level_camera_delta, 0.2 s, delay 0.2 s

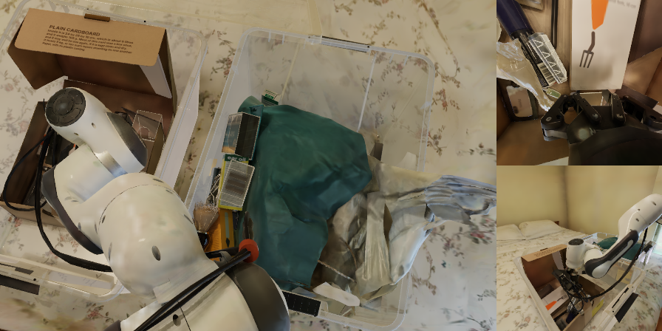R -280 999 385, 3 99 15, 16 -15 97, 58. Camera 958, 0 94 33, 100 0 0

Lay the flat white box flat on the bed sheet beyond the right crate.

R501477496512500498501
